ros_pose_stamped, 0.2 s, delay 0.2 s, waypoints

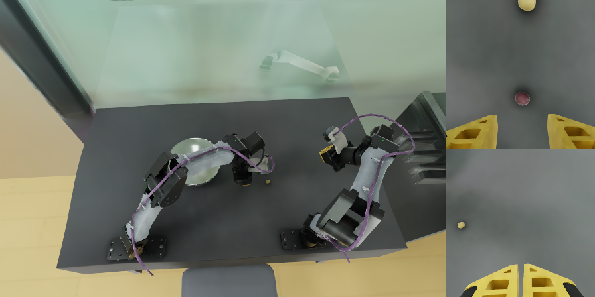R 248 -367 194, 53 45 -72, 65 -76 0, 0. L 238 -100 56, 0 -24 -97, -100 0 0, 33. Camera -183 10 986, 51 -3 -86, -6 -100 0
right_pose: {position: {x: 0.2480, y: -0.3672, z: 0.1938}, orientation: {x: -0.871, y: -0.320, z: -0.350, w: 0.128}}
right_gripper: {position: 0.0000}
left_pose: {position: {x: 0.2378, y: -0.1003, z: 0.0559}, orientation: {x: 0.701, y: -0.703, z: 0.084, w: 0.087}}
left_gripper: {position: 0.0334}

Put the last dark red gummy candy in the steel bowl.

right_pose: {position: {x: 0.2477, y: -0.3668, z: 0.1939}, orientation: {x: -0.871, y: -0.318, z: -0.354, w: 0.125}}
left_pose: {position: {x: 0.2378, y: -0.1000, z: 0.0217}, orientation: {x: 0.699, y: -0.704, z: 0.086, w: 0.088}}
left_gripper: {position: 0.0343}
